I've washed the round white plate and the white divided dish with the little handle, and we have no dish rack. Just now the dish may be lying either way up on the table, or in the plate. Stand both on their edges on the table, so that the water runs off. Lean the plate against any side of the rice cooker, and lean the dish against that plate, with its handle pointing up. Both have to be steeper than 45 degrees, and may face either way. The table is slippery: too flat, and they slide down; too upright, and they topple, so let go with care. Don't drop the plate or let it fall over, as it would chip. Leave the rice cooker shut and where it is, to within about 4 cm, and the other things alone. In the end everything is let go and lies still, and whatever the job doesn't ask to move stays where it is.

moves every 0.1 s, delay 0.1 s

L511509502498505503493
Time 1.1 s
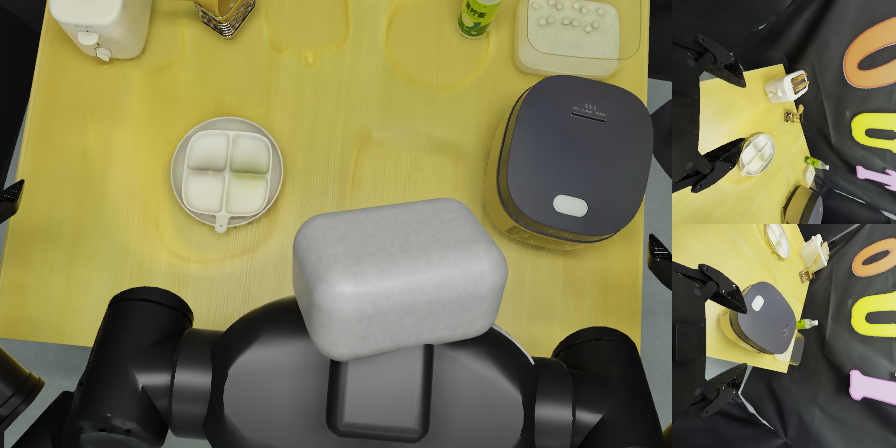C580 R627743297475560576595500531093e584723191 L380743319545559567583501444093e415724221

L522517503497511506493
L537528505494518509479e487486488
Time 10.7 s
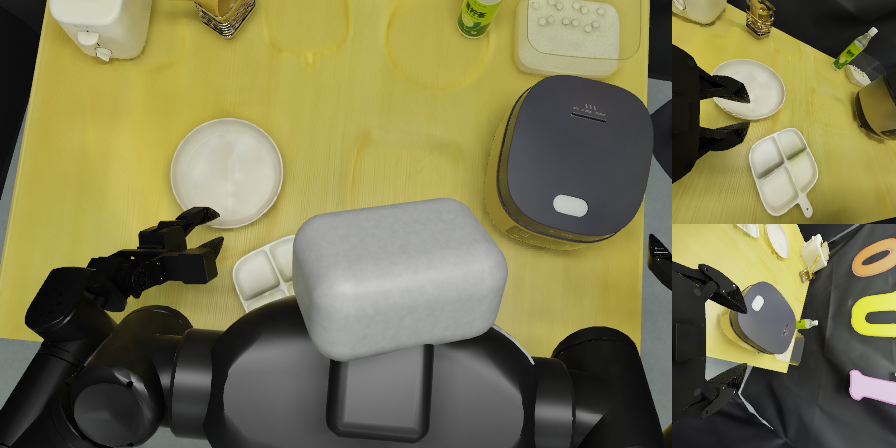C580 R627743297475560576595500531093e584723191 L452792300545580541512540409036e402698201

hold
L501509501
L502519503
L503528504
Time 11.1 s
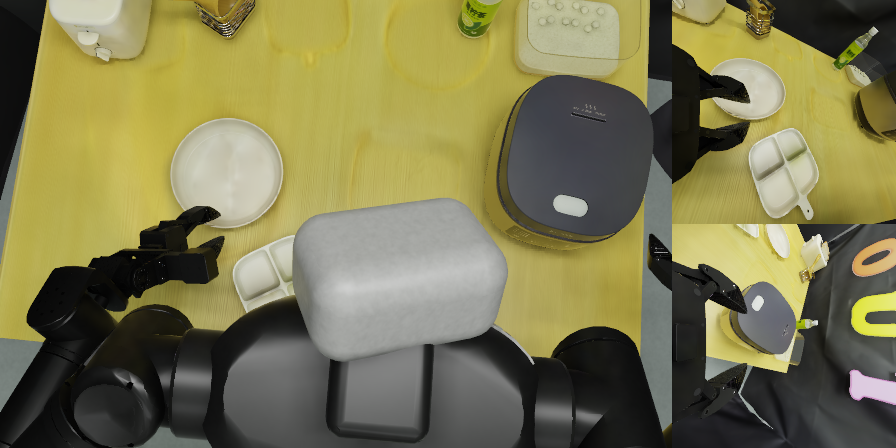C580 R627743297475560576595500531093e584723191 L453794301545579541512540409036e402699202

L504531505
L505526505
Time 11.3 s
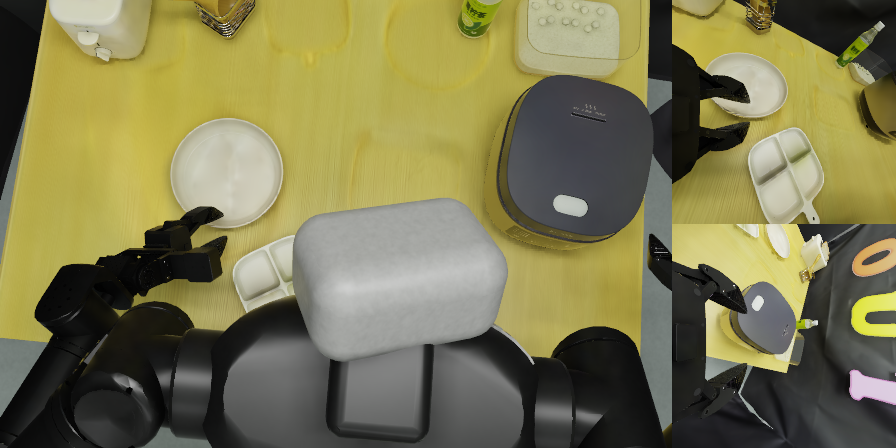C580 R627743297475560576595500531093e584723191 L453801302545579541512540409036e403703205

L506520505
L506513505
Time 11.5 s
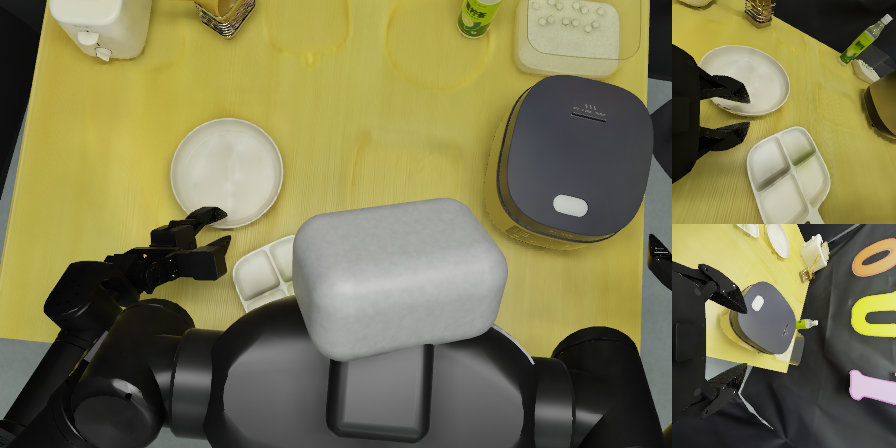C580 R627743297475560576595500531093e584723191 L454805303545580541512540409036e404706206

L506509504
L503505502500500499464
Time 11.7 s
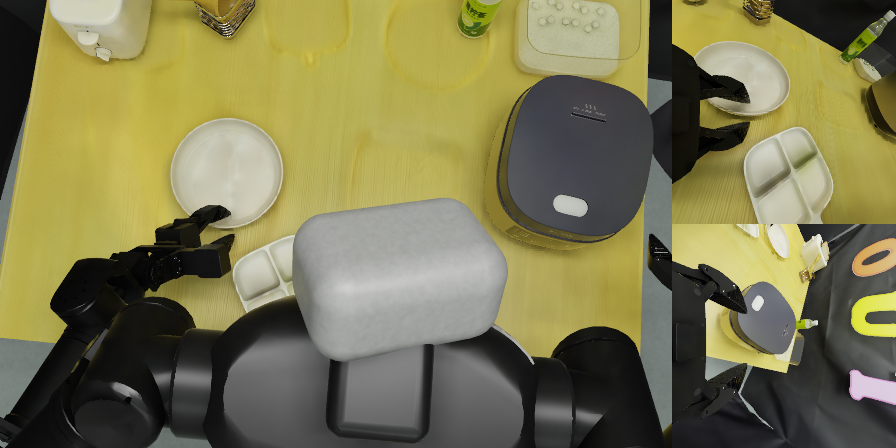C580 R627743297475560576595500531093e584723191 L455807304545580541512540409036e404707208

L501502500500500500464
L499501500500500500473
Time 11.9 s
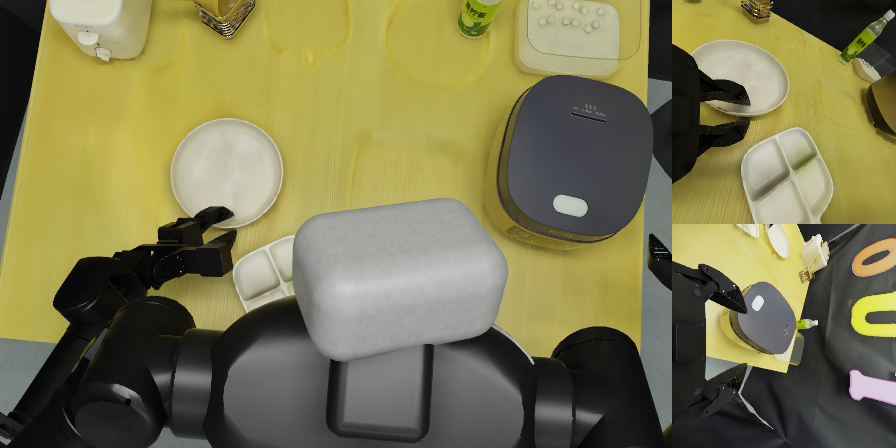C580 R627743297475560576595500531093e584723191 L456808304545579541512540409009e405708208

L500500500500500500492
L500500500500500500492
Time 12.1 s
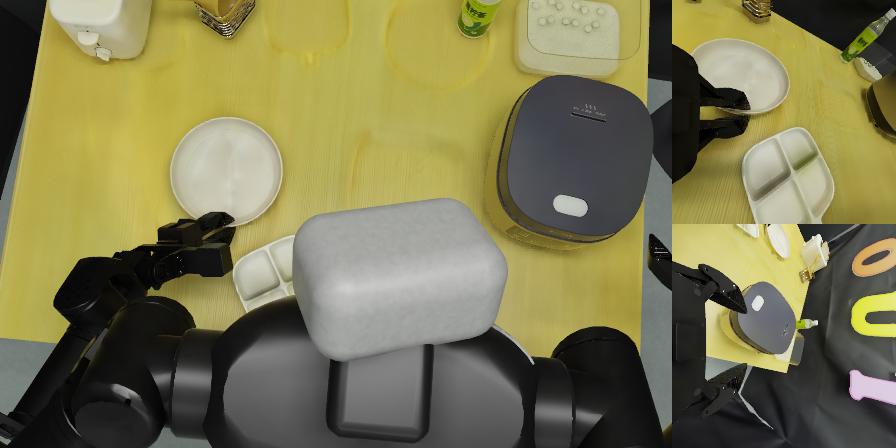C580 R627743297475560576595500531093e584723191 L456808304545579541512540409009e405708208

L500500500500500500492
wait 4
L505492500499499498492
L510484500498499497492
L525472502496497492492
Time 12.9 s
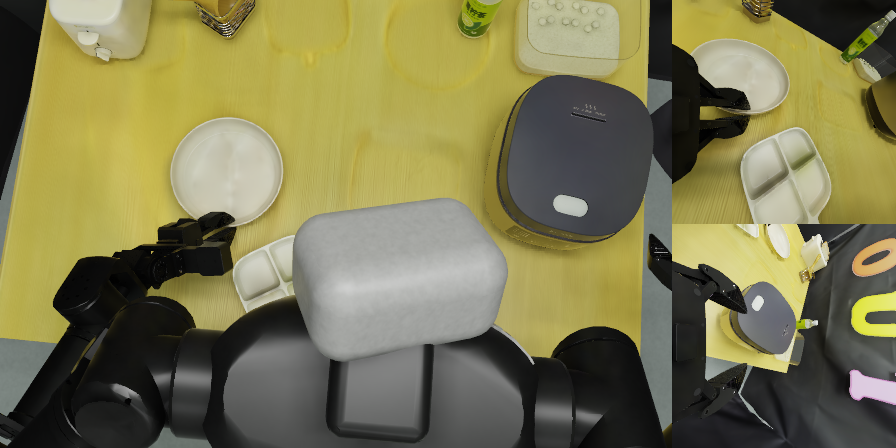C580 R627743297475560576595500531093e584723191 L457806304546580539513538408009e405708208

L537464503494495487492
L548459506494494484492
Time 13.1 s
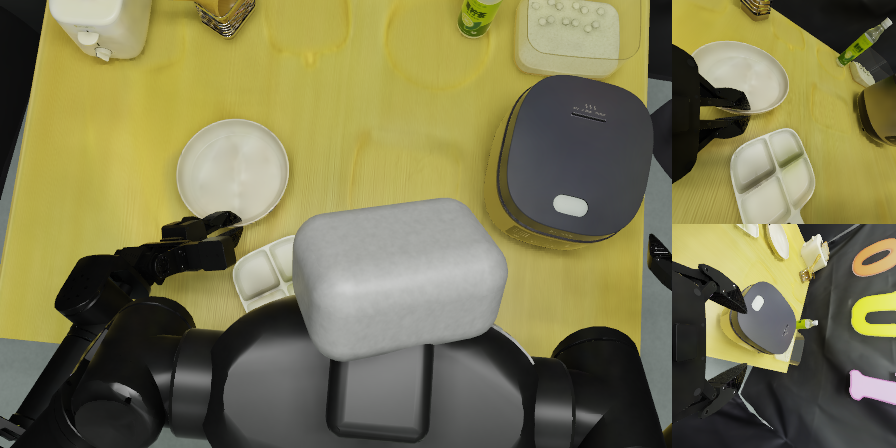C580 R627743297475560576595500531093e584723191 L462801303550578537518533407009e406708207

L552460507493493483492
L557460508492493481492
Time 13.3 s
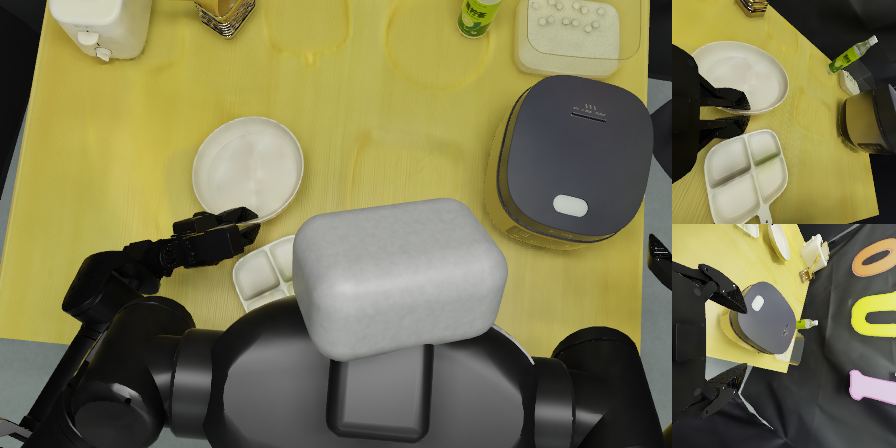C580 R627743297475560576595500531093e584723191 L471794304556575535526525407009e409711205

L558461508492493480492
L558462509491492480492
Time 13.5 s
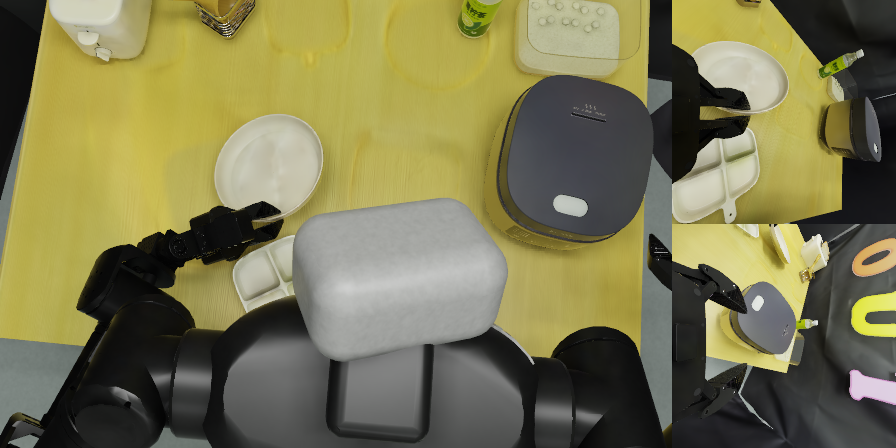C580 R627743297475560576595500531093e584723191 L485786305566567533536511407009e416716205

L559463508491492480492
L561464509491492479492
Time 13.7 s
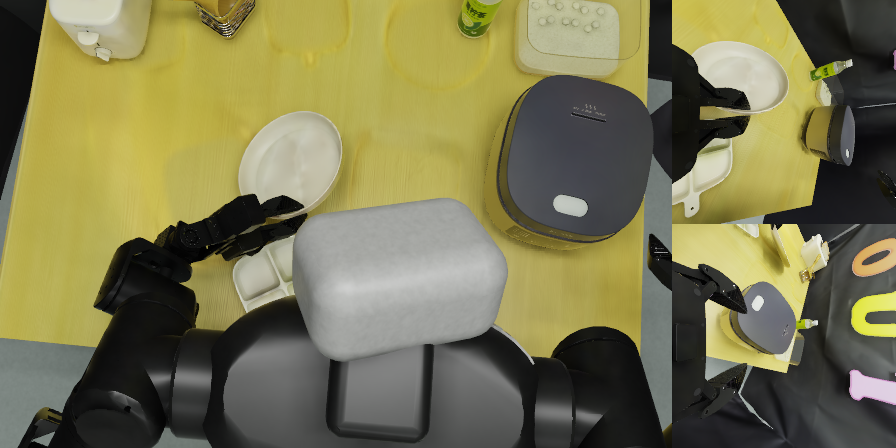C580 R627743297475560576595500531093e584723191 L493781306571563533541502409009e420719205

L561466509490492478492
L560468509490491477492
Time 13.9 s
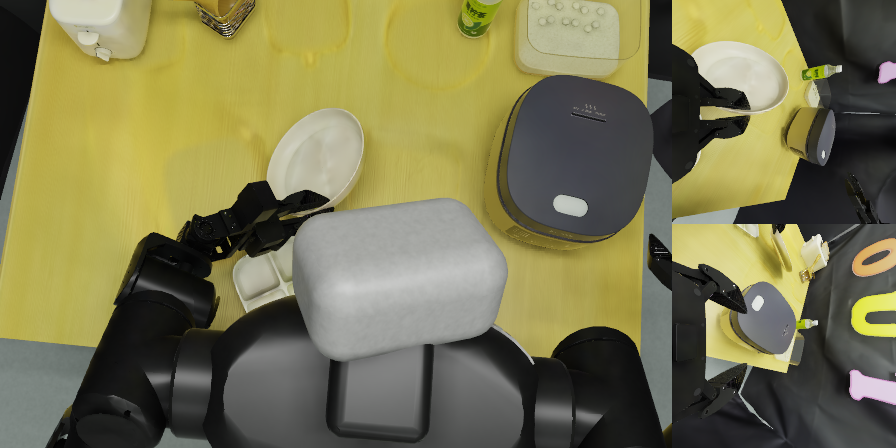C580 R627743297475560576595500531093e584723191 L504776307577554533546488412009e428723206

L560469509490491477492
L558474508488491477492e533512507
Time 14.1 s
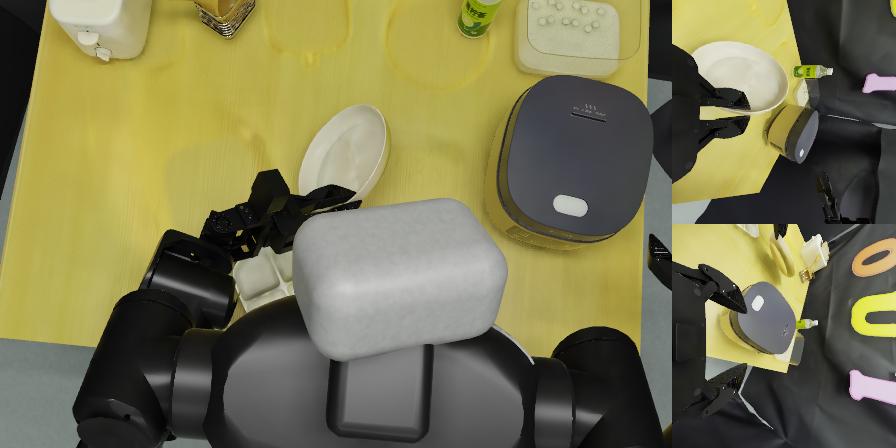C580 R627743297475560576595500531093e584723191 L519769309584542535549471418009e439727207

L557476508488491477492e529509507
L554481506489492478492
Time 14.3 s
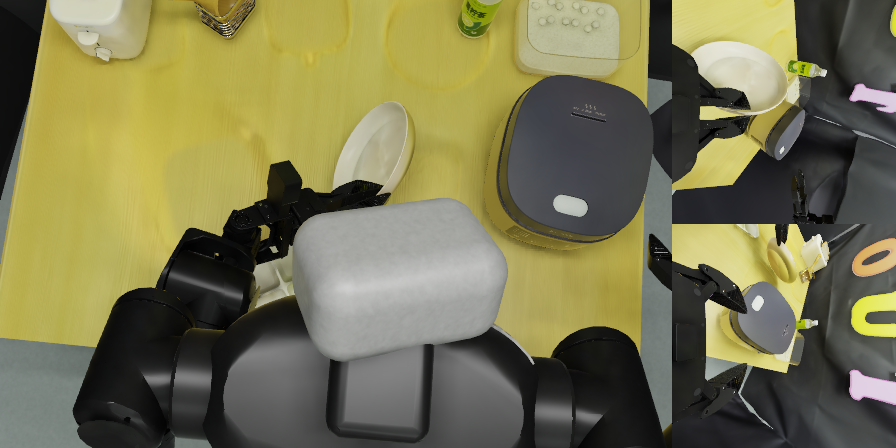C580 R627743297475560576595500531093e584723191 L530765311587531538549456425009e446729208

L555482506488491477492
L554488505489492479492e517506509
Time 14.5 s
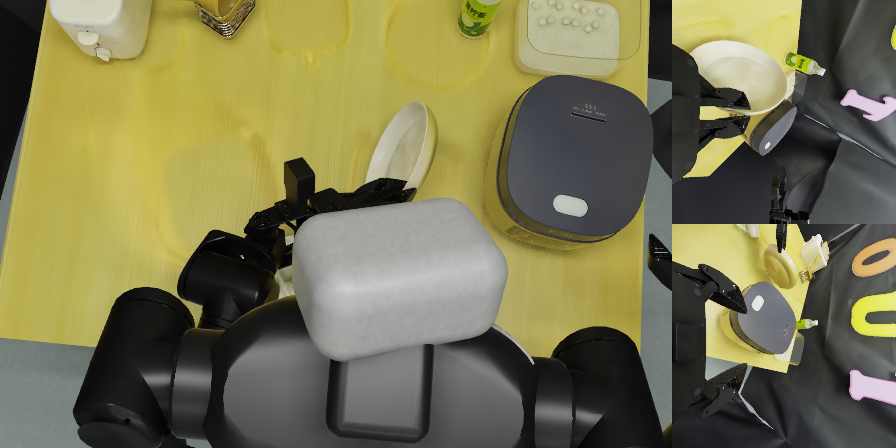C580 R627743297475560576595500531093e584723191 L538763312588523540546446430009e451730208

L553494503492494483492e506508516
L545502499495497490492
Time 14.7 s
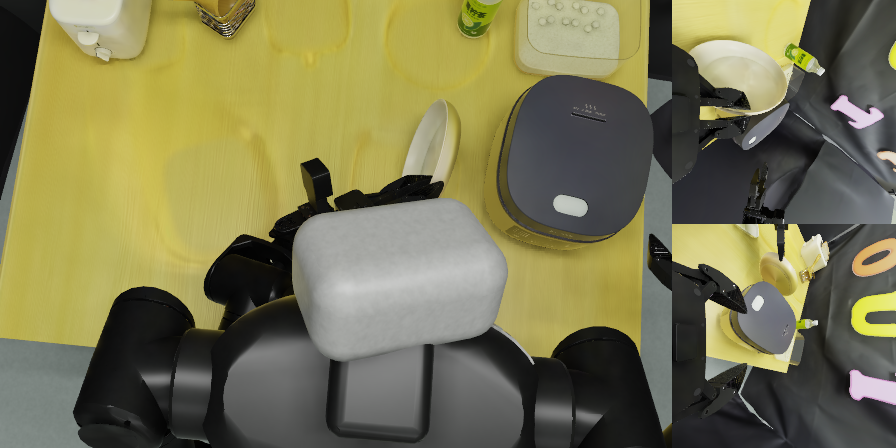C580 R627743297475560576595500531093e584723191 L548761314588514545542435437009e454731210

L540504497497500494492
L523499500499500496492e502505512
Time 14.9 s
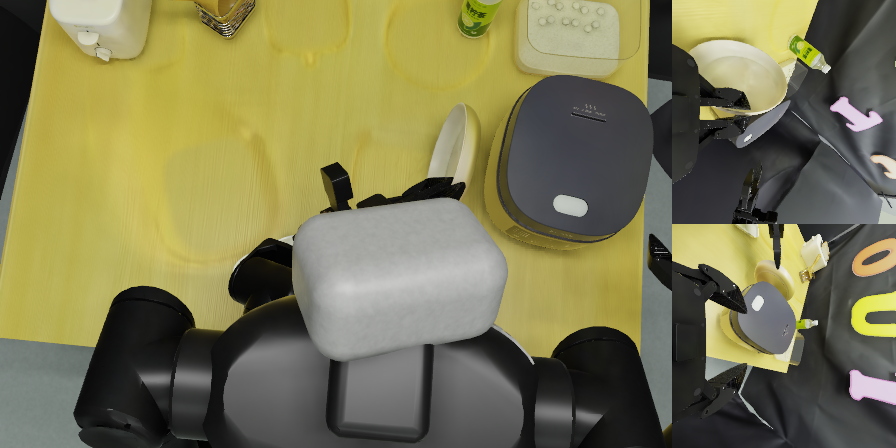C580 R627743297475560576595500531093e584723191 L558763313588511546539430441009e456733213

L509495501e498503507
L501495501
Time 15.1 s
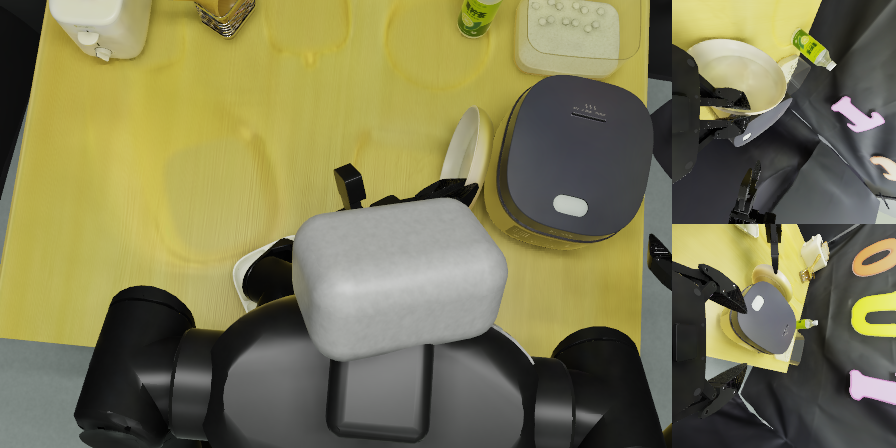C580 R627743297475560576595500531093e584723191 L560763313588510546538429441009e456733215

L501496501
L501495501
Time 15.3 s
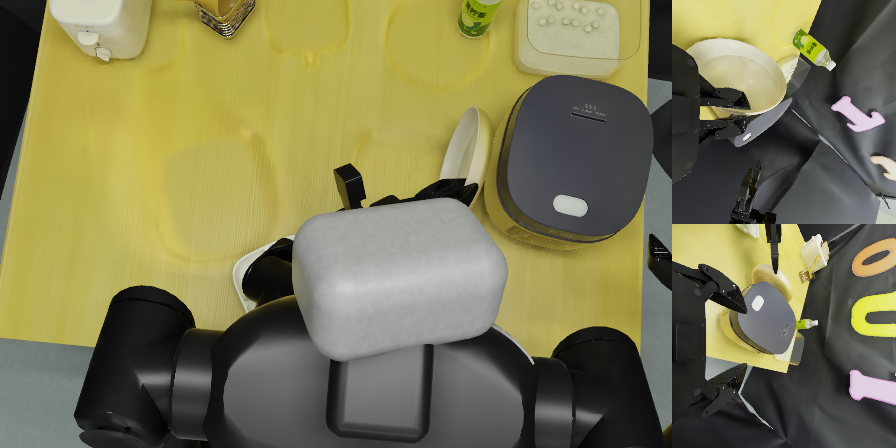C580 R627743297475560576595500531093e584723191 L560763313588510546538429441009e456733215

L501495501
L502496501
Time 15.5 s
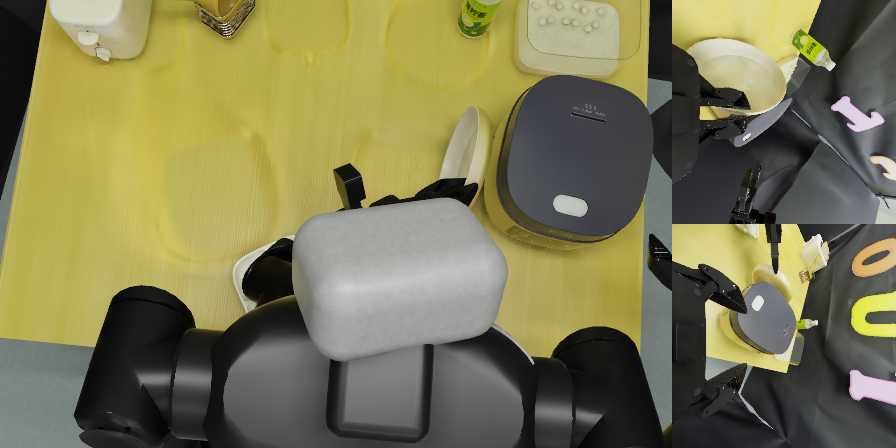C580 R627743297475560576595500531093e584723191 L560763313588510546538429441009e456733215

L501496501
L501497501
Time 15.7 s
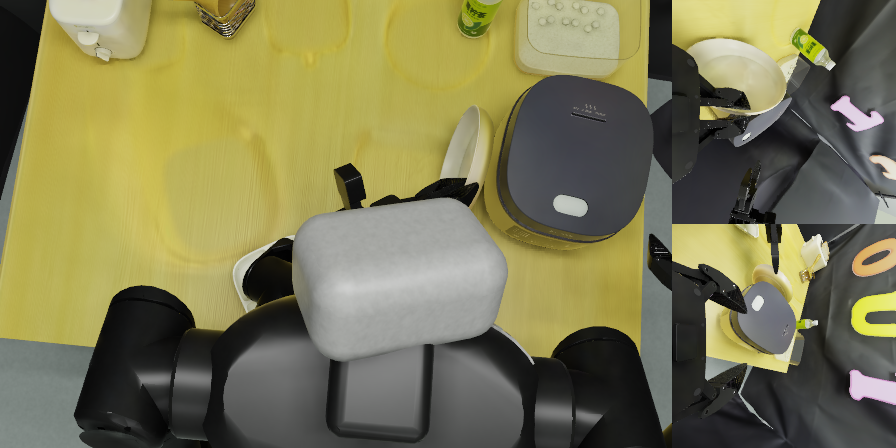C580 R627743297475560576595500531093e584723191 L560763313588509546538429441009e456733215

L501498500
hold
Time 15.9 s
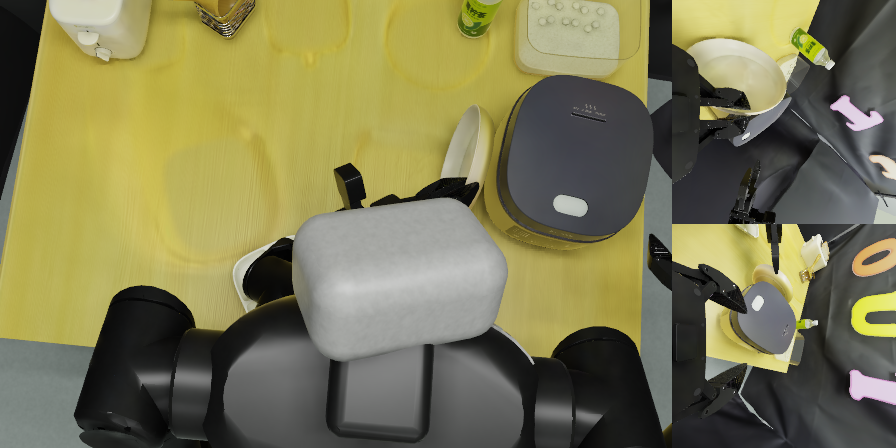C580 R627743297475560576595500531093e584723191 L560762313588509546538429441009e456733215

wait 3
L503501500500499500492
L506503499
L510508498500498500492e495502506
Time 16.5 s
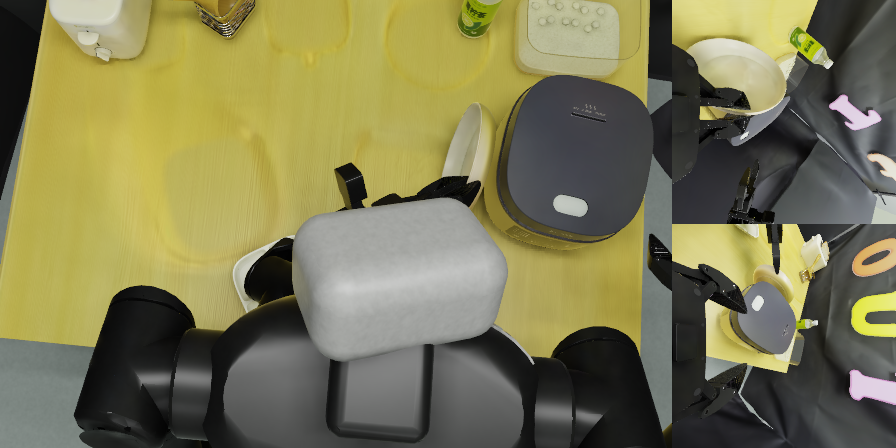C580 R627743297475560576595500531093e584723191 L561762314588508547538429440009e456733215

L511511497499497500492e493503509
L511510495
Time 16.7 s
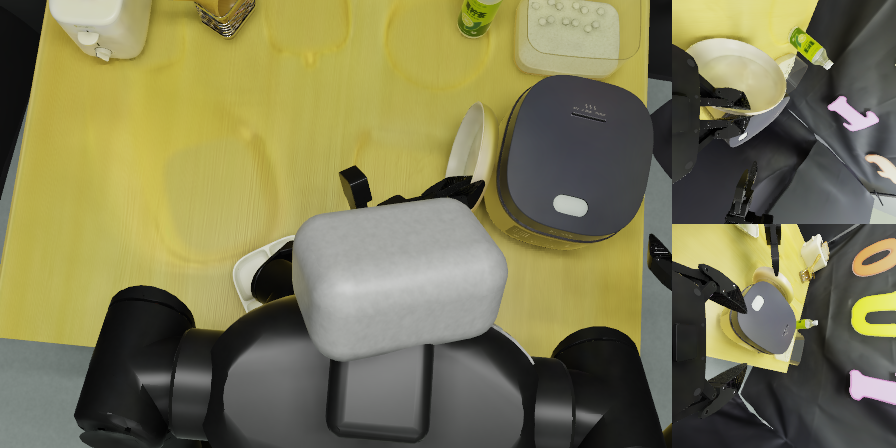C580 R627743297475560576595500531093e584723191 L563763314587507549539429442009e456734216

L510509495499499500492
L505507499
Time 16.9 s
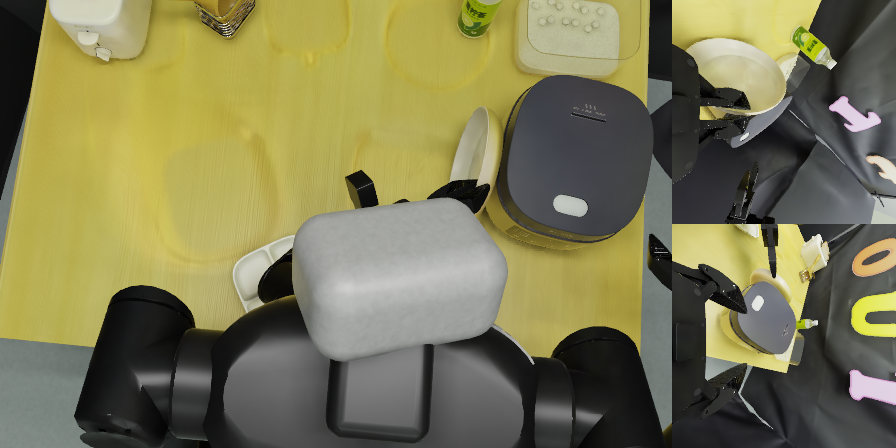C580 R627743297475560576595500531093e584723191 L565764313587507550539429442009e456734217

L503506499e486505514
L500505499e483505514
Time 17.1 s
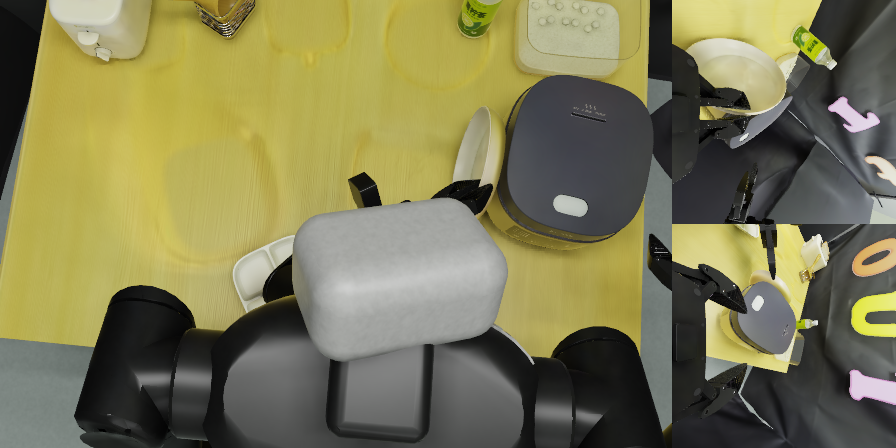C580 R627743297475560576595500531093e584723191 L566764314586507551539427444009e455735218

L500505497
L500504498
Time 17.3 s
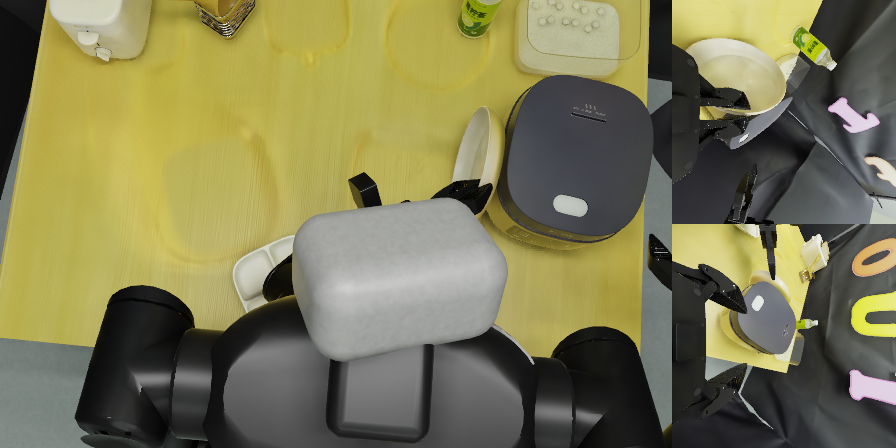C580 R627743297475560576595500531093e584723191 L566765313586507550539428442009e453735220

L500504499
L499503500
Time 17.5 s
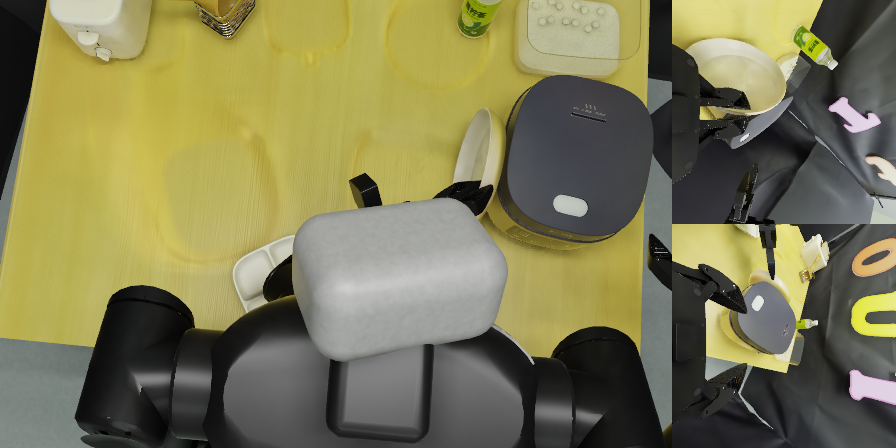C580 R627743297475560576595500531093e584723191 L566765313586507550539428442009e453735220

L499502500
hold
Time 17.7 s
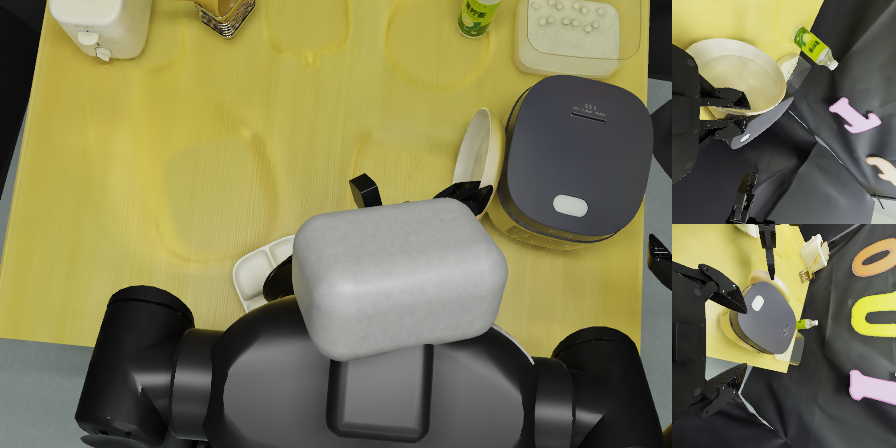C580 R627743297475560576595500531093e584723191 L566765313586507550539428443009e452735220

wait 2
L500501500500500500522
L500501500500500500522
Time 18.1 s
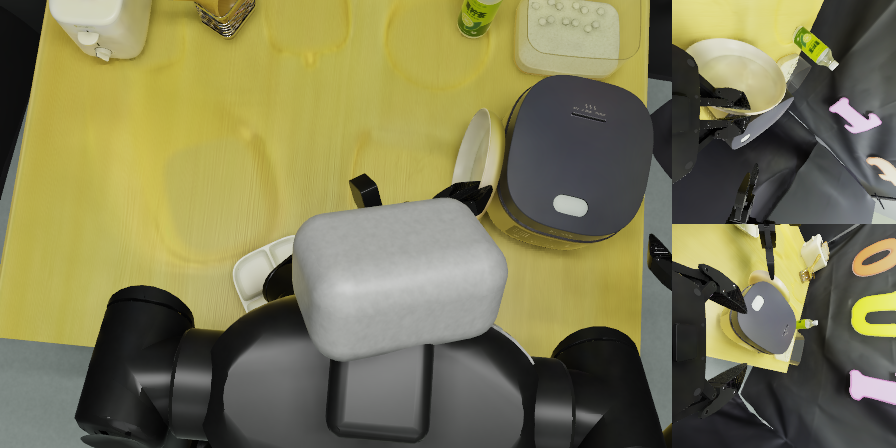C580 R627743297475560576595500531093e584723191 L566765313586507550539428442010e452735220

L500501500500500501519
L500503499500500501508
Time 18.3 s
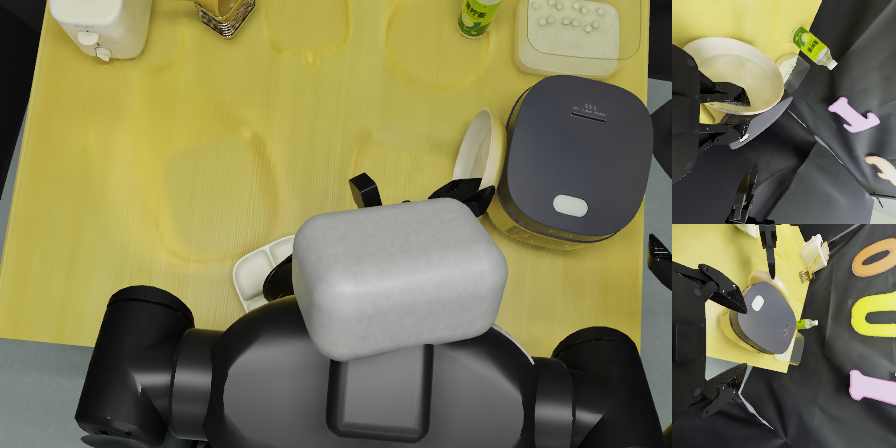C580 R627743297475560576595500531093e584723191 L566765313586507550539429442025e452735220

L500503499
L500503498
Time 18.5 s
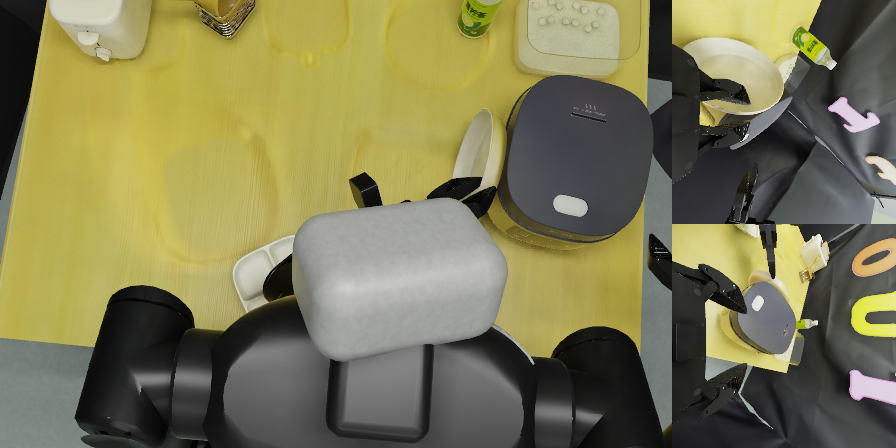C580 R627743297475560576595500531093e584723191 L566765313586507550540429442029e452735220

L500501499
hold
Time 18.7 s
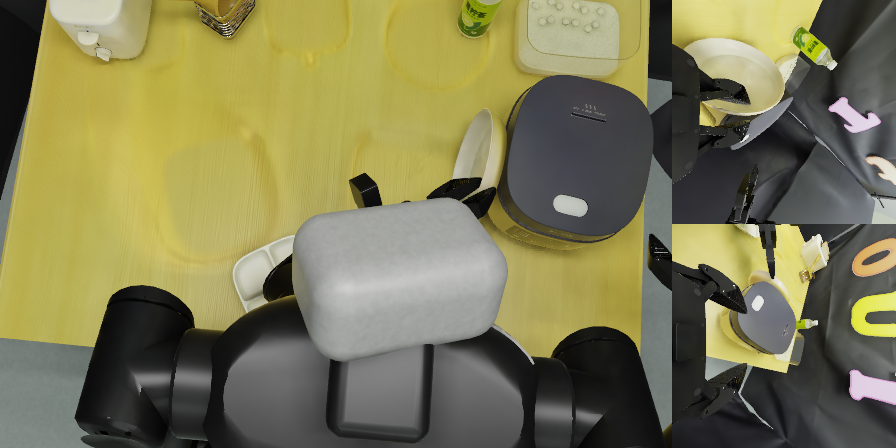C580 R627743297475560576595500531092e584723191 L566765313586507550540429442030e452735220

L495500497
L491500494
L484500491e474498502
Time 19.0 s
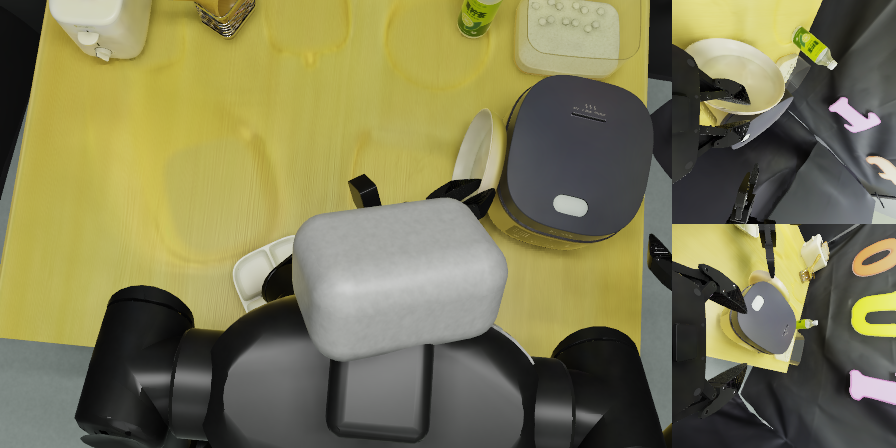C580 R627743297475560576595500531092e584723191 L565765312586507550540429442030e451735220

L479499490e467498504
L481500489
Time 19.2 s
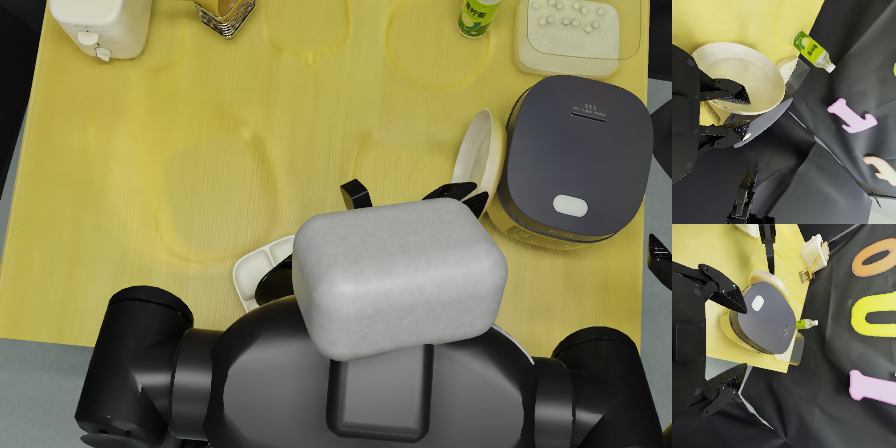C580 R627743297475560576595500531092e584723191 L561765311586507551540428443030e447734219

L483498490
L490499494
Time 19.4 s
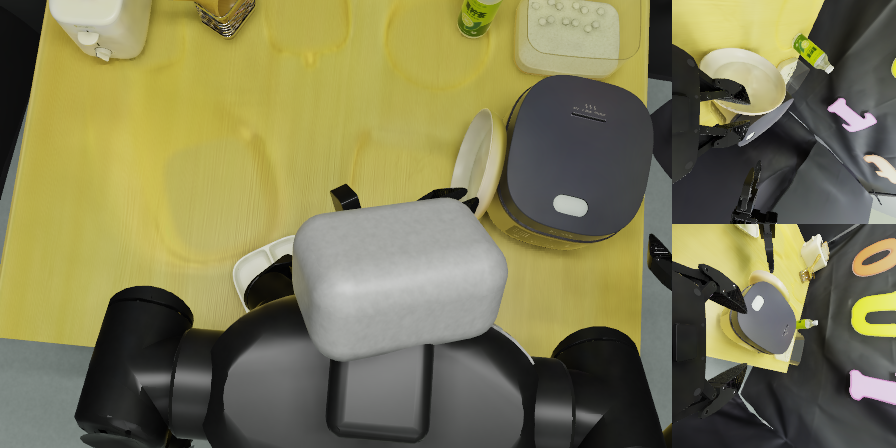C580 R627743297475560576595500531092e584723191 L558765308586507550540429442030e442734219

L495500499e493499502
Le496500504
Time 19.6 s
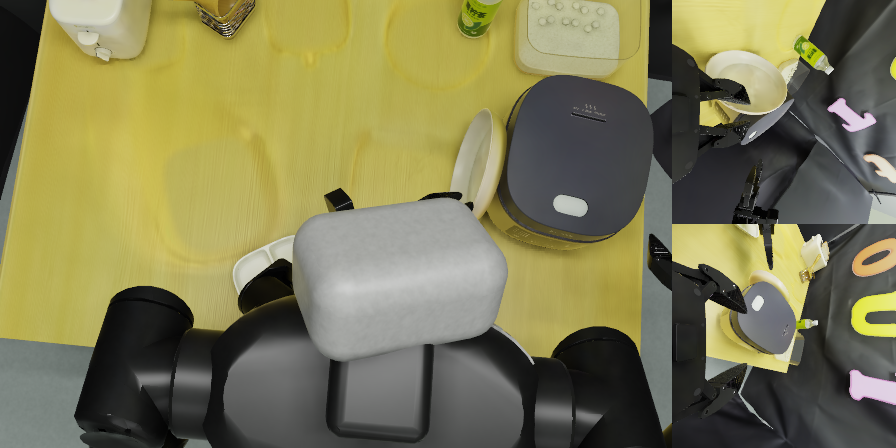C580 R627743297475560576595500531092e584723191 L556765307586508550540429442030e440733218

hold
hold
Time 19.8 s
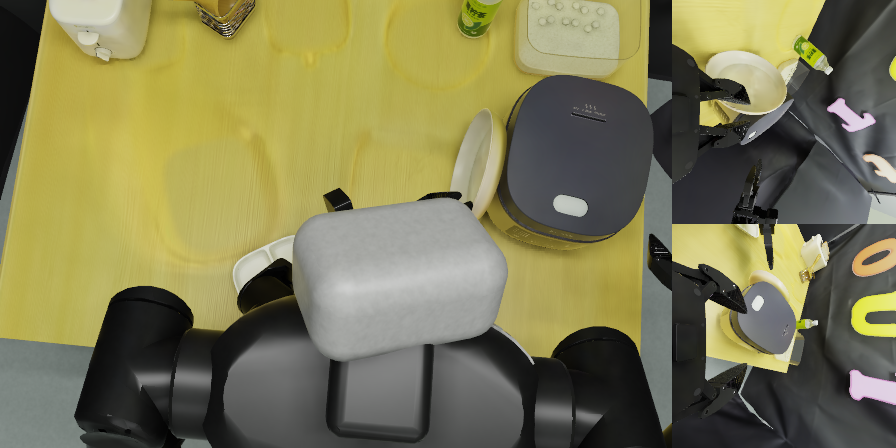C580 R627743297475560576595500531092e584723191 L556765307586507550540429442030e439733219

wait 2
L486505495500503506500
L472509488501506512500
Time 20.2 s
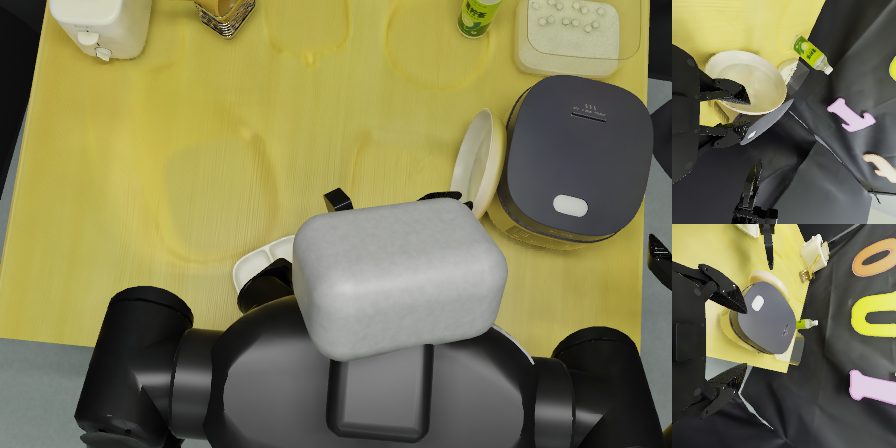C580 R627743297475560576595500531092e584723191 L556765307587509549540429442030e437733219

L453514483502508519500
L443516478502510523500
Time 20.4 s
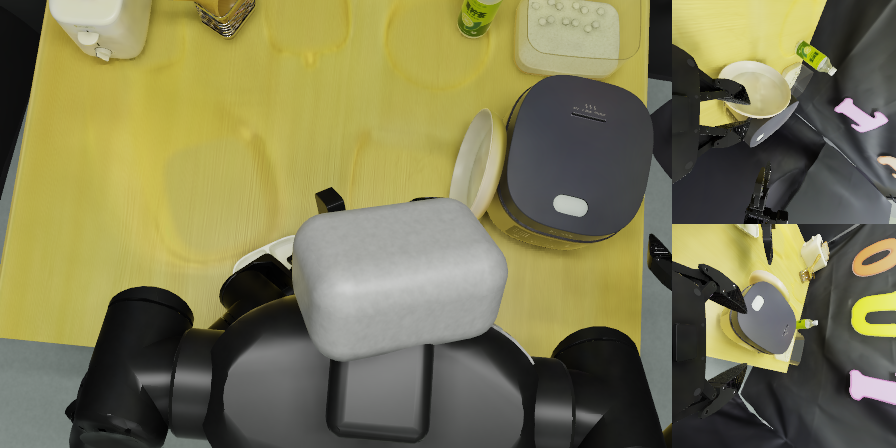C580 R627743297475560576595500531092e584723191 L549768304587518545545434440030e429730220

L438517477503511525500
L438516476503512525500
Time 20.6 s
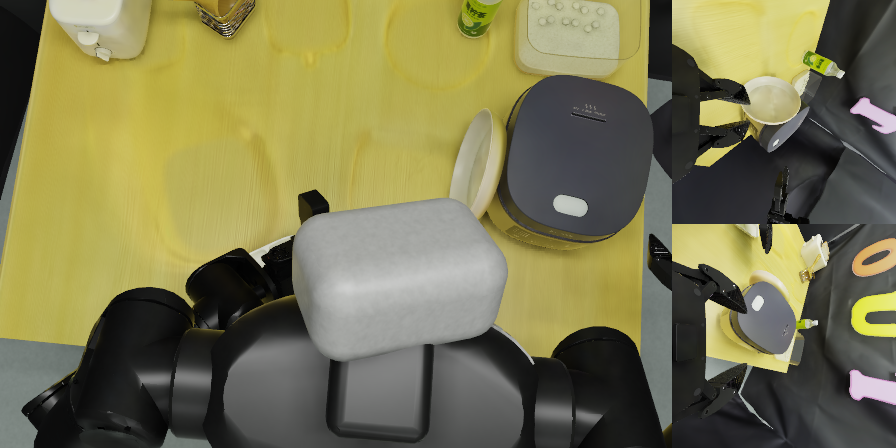C580 R627743297475560576595500531092e584723191 L537772299586533539551443436030e417725221

L438517475502512525506
L438516476502512525506e461464509
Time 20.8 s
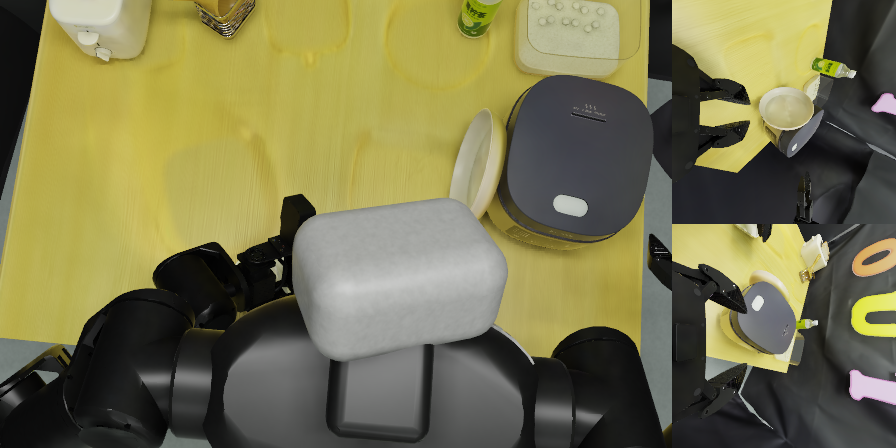C580 R627743297475560576595500531092e584723191 L525776294582548532555453431030e406718224

L438517476502512525506e467465508
L438516477503511525500
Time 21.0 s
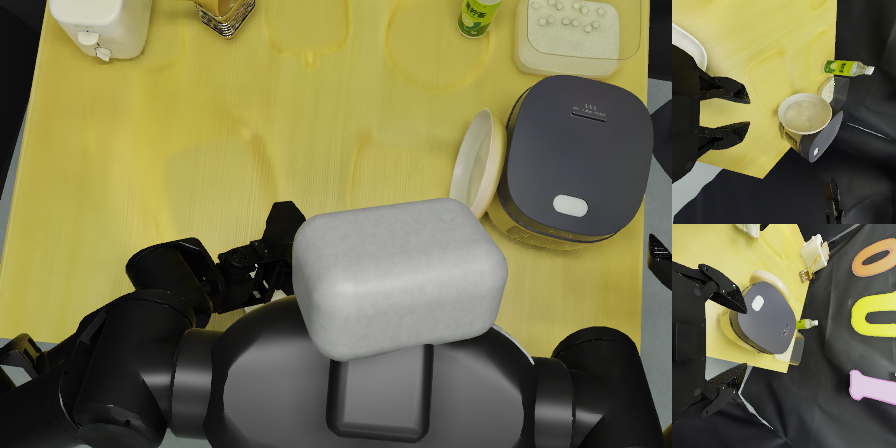C580 R627743297475560576595500531092e584723191 L512780288574562526556464426034e398711226

L438517477503512525500
L439517475502512525500
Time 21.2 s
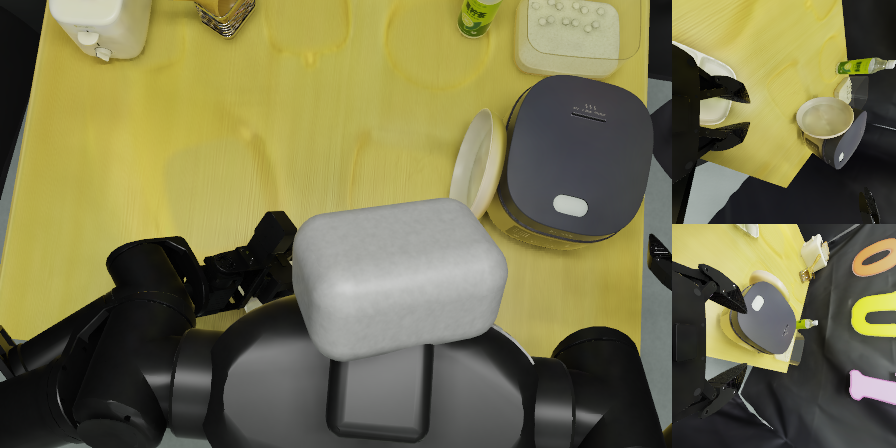C580 R627743297475560576595500531092e584723191 L499783283564574521556475421036e392704229

L439517476502512525500
L440516475501512525500
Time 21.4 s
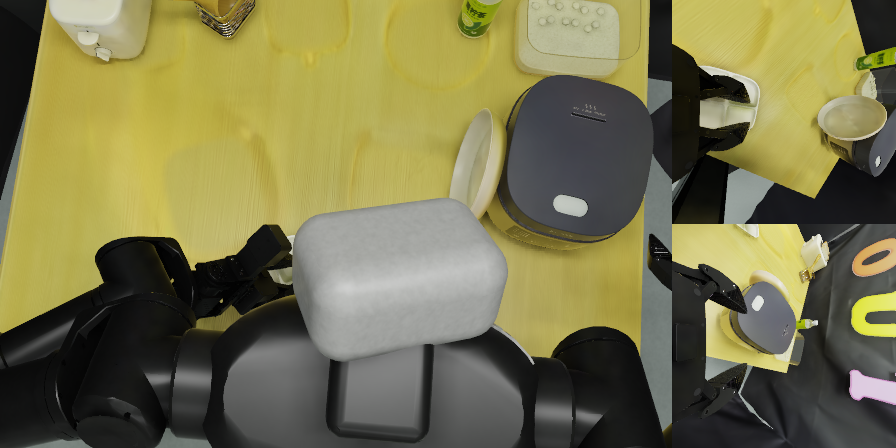C580 R627743297475560576595500531092e584723191 L484788277547587517551489415036e388697233

L451513480501509520500e494490507
L463510484501507515500
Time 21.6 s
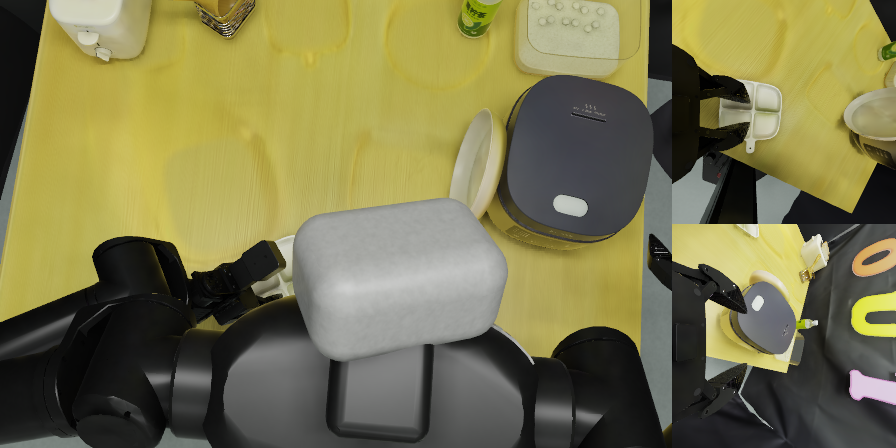C580 R627743297475560576595500531092e584723191 L472791273534593515546497411036e386694235

L481505489500504508500
L495501495500502502500
